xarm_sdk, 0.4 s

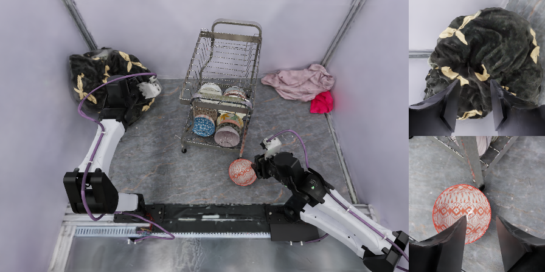R 174 -170 134, 72 45 -53, 48 -87 -8, 39. L 438 331 281, 92 -5 -40, -39 -39 -84, 40. Camera -168 16 955, 49 3 -87, 1 -100 -3
right.set_servo_cartesian([174.0, -169.9, 133.7, -171.2, -57.6, 21.4])
right.set_gripper_position(378)
left.set_servo_cartesian([438.5, 330.8, 281.2, -115.4, -21.9, -83.2])
left.set_gripper_position(385)

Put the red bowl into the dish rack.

right.set_servo_cartesian([179.0, -188.2, 92.9, -156.6, -34.0, -3.2])
right.set_gripper_position(380)
left.set_servo_cartesian([438.4, 330.7, 281.3, -115.4, -21.9, -83.2])
left.set_gripper_position(386)
